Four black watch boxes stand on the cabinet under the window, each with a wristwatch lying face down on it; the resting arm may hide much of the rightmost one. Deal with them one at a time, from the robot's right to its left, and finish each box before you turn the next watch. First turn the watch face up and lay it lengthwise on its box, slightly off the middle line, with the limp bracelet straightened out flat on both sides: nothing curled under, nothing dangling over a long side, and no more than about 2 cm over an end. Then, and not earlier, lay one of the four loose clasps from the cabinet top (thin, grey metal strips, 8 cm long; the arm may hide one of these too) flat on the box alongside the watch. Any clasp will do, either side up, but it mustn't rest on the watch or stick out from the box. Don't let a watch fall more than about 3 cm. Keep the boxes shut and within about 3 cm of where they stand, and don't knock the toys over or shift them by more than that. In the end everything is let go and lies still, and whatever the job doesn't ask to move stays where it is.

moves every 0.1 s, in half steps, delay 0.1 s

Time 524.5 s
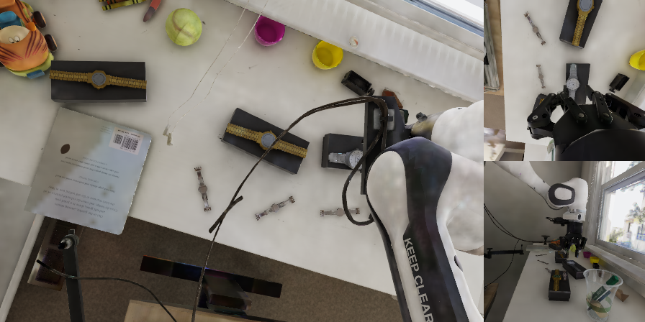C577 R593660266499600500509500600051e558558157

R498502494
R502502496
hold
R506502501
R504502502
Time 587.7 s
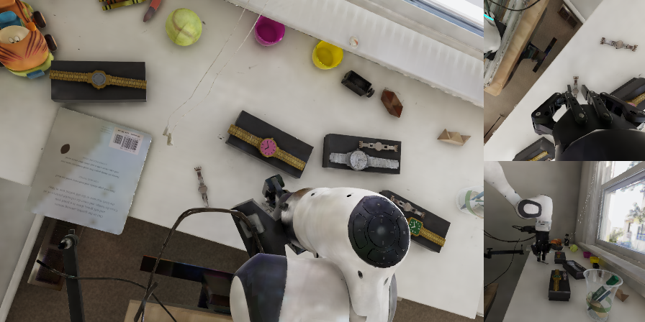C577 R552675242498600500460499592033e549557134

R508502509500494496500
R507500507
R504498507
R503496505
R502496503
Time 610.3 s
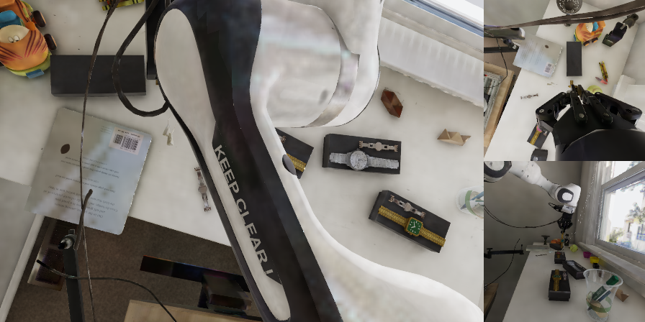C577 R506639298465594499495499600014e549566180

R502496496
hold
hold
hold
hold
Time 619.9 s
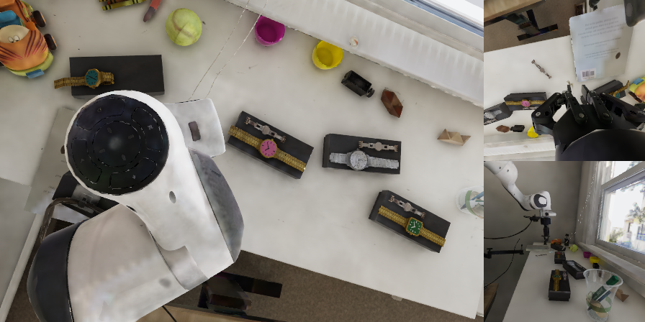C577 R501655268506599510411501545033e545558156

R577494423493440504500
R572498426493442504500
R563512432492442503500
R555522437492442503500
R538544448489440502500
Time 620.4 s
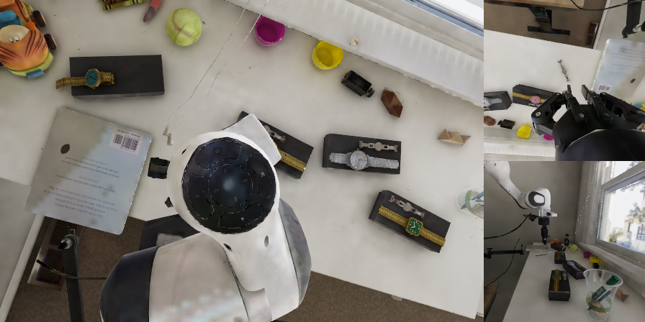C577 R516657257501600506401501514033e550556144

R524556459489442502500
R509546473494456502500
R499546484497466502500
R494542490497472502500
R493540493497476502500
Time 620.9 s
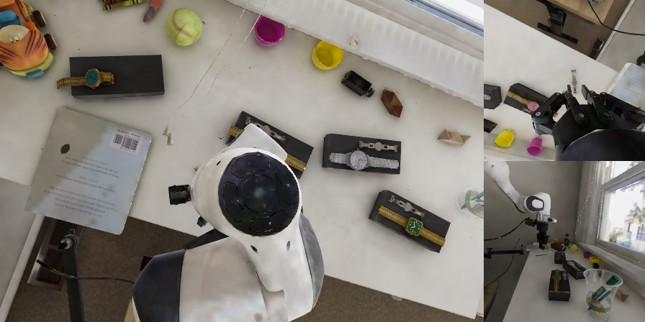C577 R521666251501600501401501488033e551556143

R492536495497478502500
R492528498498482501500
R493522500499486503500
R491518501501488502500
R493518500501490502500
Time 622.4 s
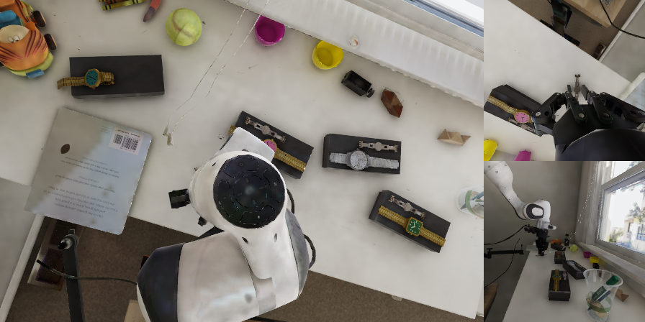C577 R521676251500600500402500480033e550557148

R494498499
R497498499
hold
hold
hold
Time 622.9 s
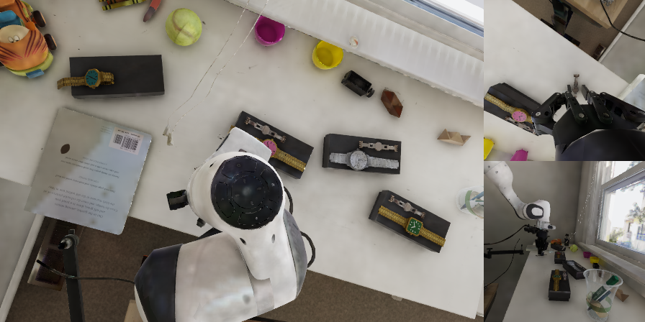C577 R521676251500600500403500477033e550557148

hold
hold
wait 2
R493472507500512500500
R485444514500522500500
R471424521498536501500
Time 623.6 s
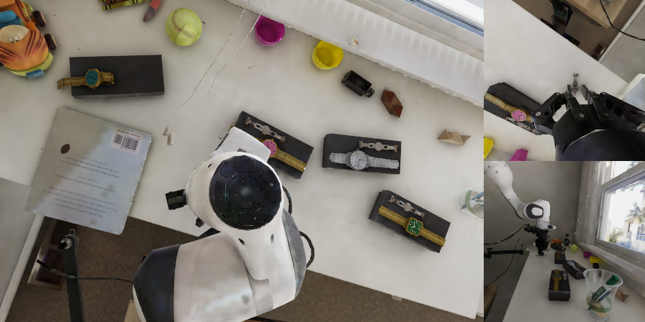C577 R520675251500600500402500479033e550557148

R463414524497546499500
R457418525497552499500
R454428529497554499500
R451442531496556498493
R447456536494558499493
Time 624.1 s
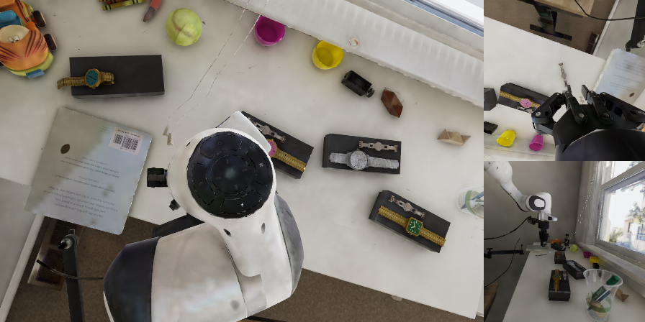C577 R512661257499600502400499505032e549557148

R442472544494558499495
R438486551492558498500
R434498556492558498500
R431504560492558498500
R431506563493558497500
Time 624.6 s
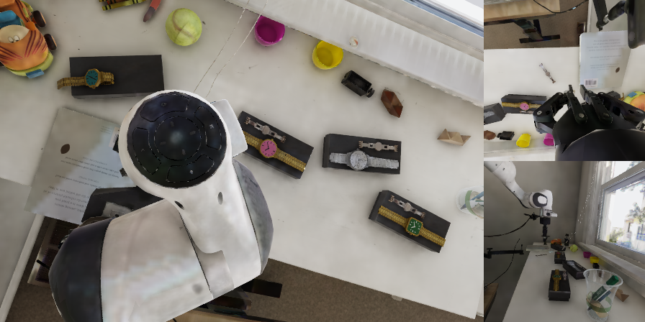C577 R501655264498600503408497538026e546558154

R431506563492556495500
R432506564494556494500
R432506564495556492500
R432506564495556492500
R432506564495556492500
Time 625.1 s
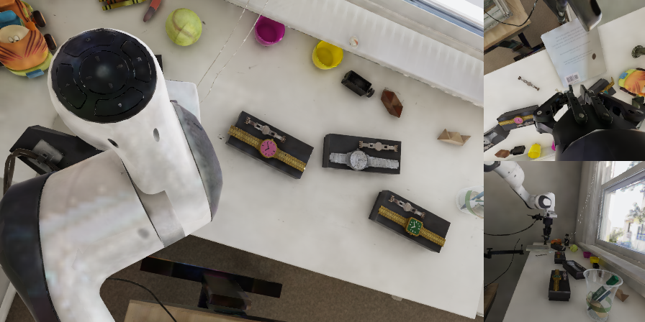C577 R487655274496600501425496567026e541561168

R433508566495556492500
R433510566495556492500
R434516568496556490500
R434520568496558490500
R436528567496558490500
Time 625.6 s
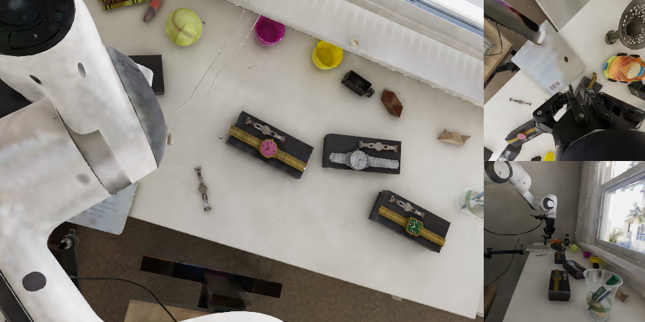C577 R473655284496600501451497587026e536567180

R439532565496556490500
R459528552498542489500
R466530547498538489500
R472528541498534489500
R476526537500534488500
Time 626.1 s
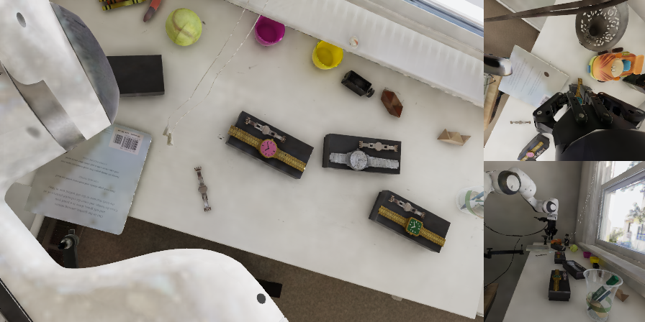C577 R462659292495600500477499597026e529576190

R481524533500528488500
R486528523500520488500
R492528517500514488500
R498530511501510490500
R501528509501508490500
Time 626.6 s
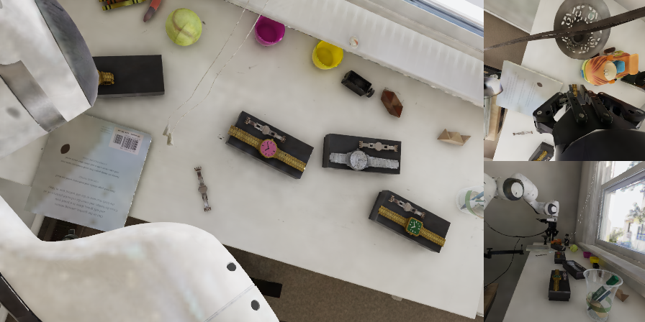C577 R457662295495600499488500599026e526581195

R504522507502506489500
R505522508502506489500
R505524508502504489500
R506524510504504491500
R506522510504504491500
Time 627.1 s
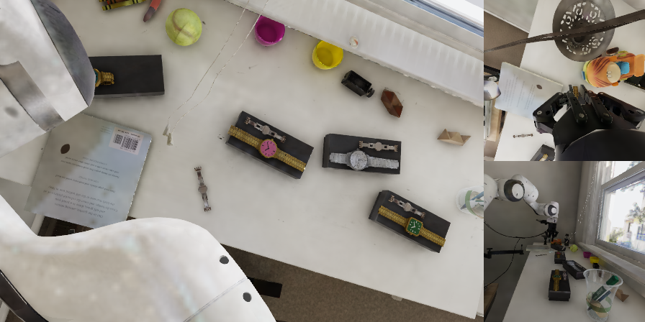C577 R457665295496600498489501599026e525582196

R507518512504504491500
R507516512504504491500
R506514513504504491500
R506514513504504491500
R504512510505504492500
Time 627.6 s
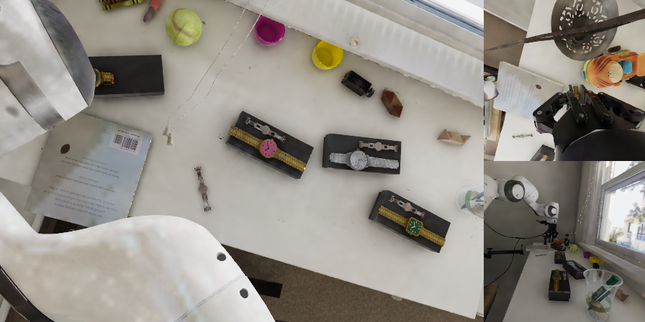C577 R457666295497600499489501599026e525583196

R500508504501504494500
hold
hold
R503496501
R503498498
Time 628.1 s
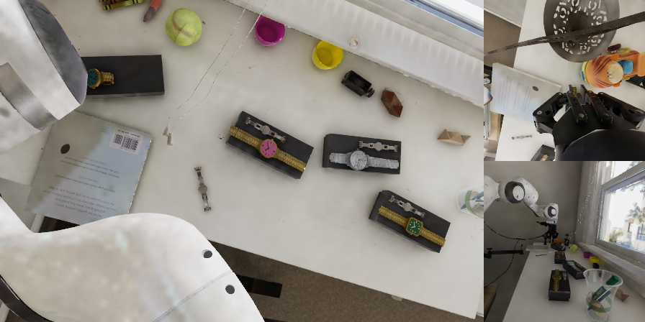C577 R457667297500600500491500600026e523584197

R504498495
R503500493
R502500496
R502500496
hold
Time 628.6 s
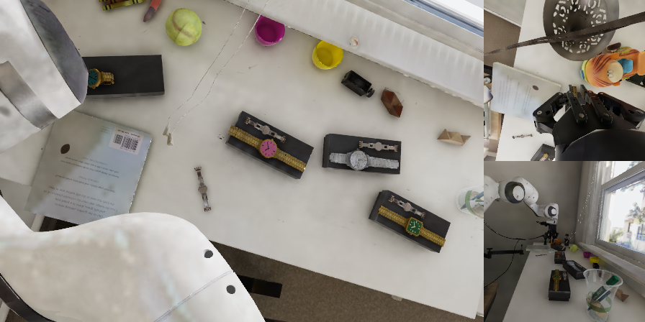C577 R458667297500600500491500600026e523584197

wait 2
R504504500
R507510500
R510514501
R511516498
R508520497
R505522497
R502518499
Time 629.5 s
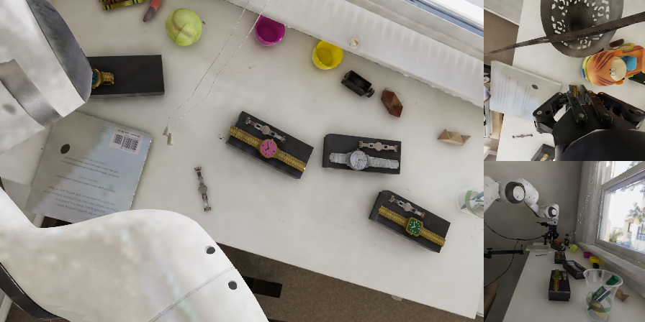C577 R459669297501600499492501600026e523584197

R500514500
R498510501
R499506503
R499506503
R499506503
R501506502
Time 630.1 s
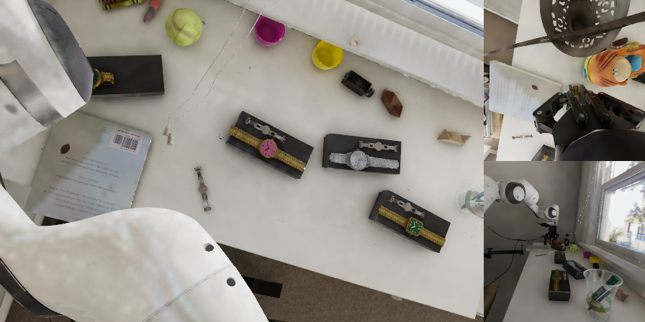C577 R459670296501600498492502600026e523585197

R502504499
hold
R502496496
R502494496
R502492496
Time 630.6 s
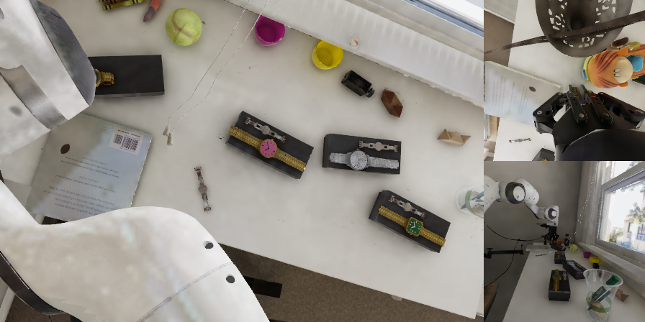C577 R459672297500600499492501600026e523584197

R502494496
R501496497
hold
hold
hold
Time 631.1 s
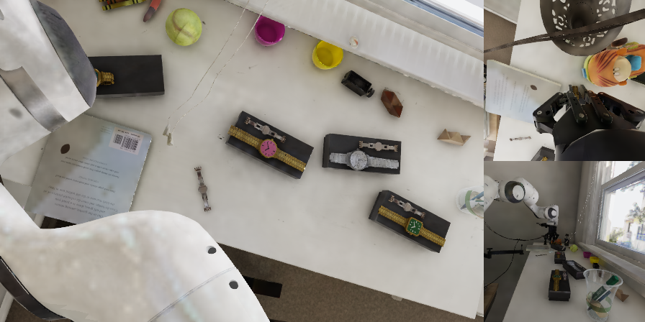C577 R459671297500600500491500600026e524584197

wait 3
R498500501501500502475
R498500501501500502475
R498500501500500500477
R499500498500500500487
R499500498500500500487
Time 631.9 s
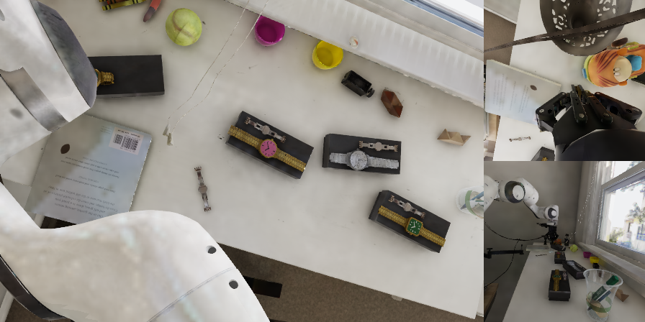C577 R459671297500600500491500600013e524583196

R499500498500500500487
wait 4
R499494498
R499488498
R512462500498500515490
R526438500496500531490
R540418500494500544490
R557406500496500550490
R561404495495500553490
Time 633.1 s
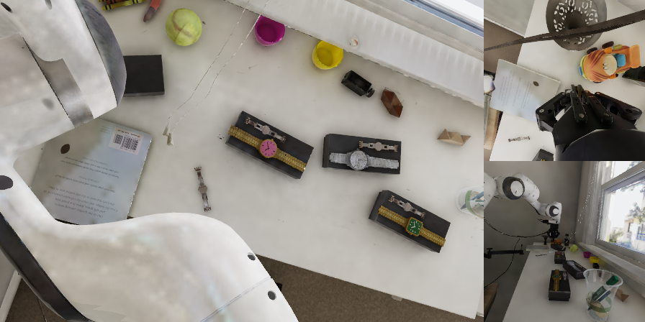C577 R462663298485599498491501600013e529579194

R557406493495500553490
R563418491496500550490
R572428495498500549490
R582452495497500540490
R587470495497498533490
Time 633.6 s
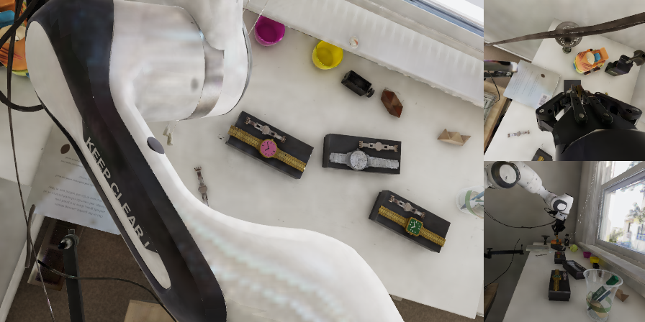C577 R475646299454589497492499600013e542571188

R570484491496498524490
R566488489495496522490
R567486491494496520490
R558486491495496518490
R568484495496498519490
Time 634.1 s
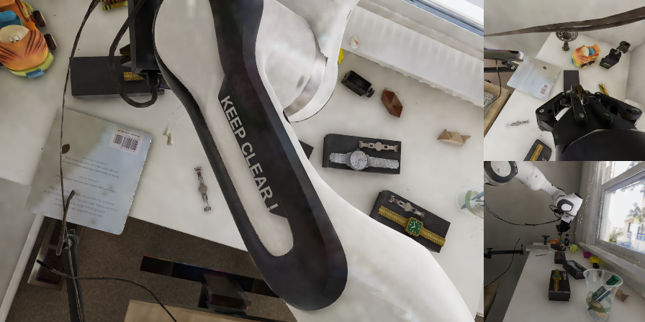C577 R490644300441580496492499600013e549569186

R569484497496498519490
R566484496495496518490
R546486494494496513490
R536486496496496512490
R527486497496496512490
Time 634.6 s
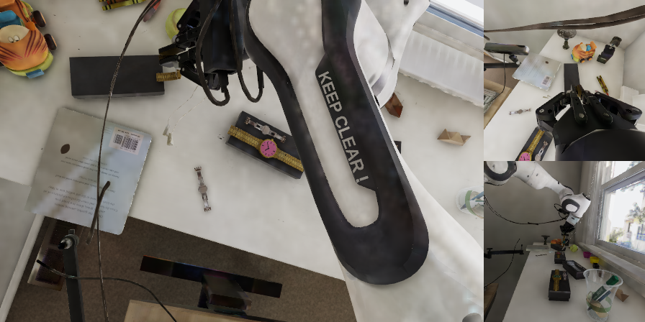C577 R503643301433575496492499600013e554569186

R525488498496496512490
R526490500495498510490
R523490502496498509490
R521492503496498509490
R517492504496496509490
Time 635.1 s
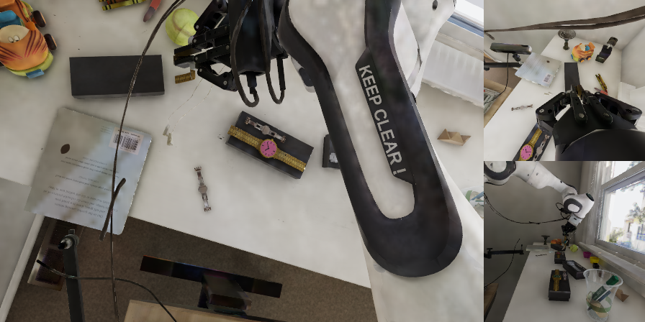C577 R508642301430571496493499600013e555569185

R517494504495496508490
R517494504495496508490
R510496505495496508490
R504494507497496507490
R502496506496496505490
